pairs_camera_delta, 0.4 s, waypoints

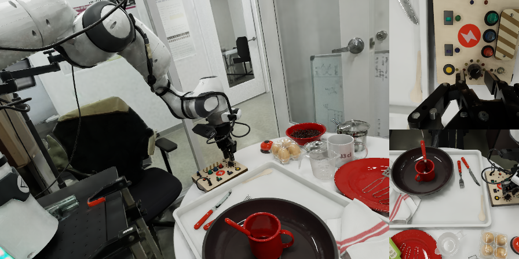R 144 116 964, 27 91 32, -44 -18 88, 38. Camera 551, -27 -90 -35

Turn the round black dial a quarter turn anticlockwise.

position x=+3 y=+12 z=+11 rotation rx=+1.4 ry=-0.4 rz=-0.1 grip=+1
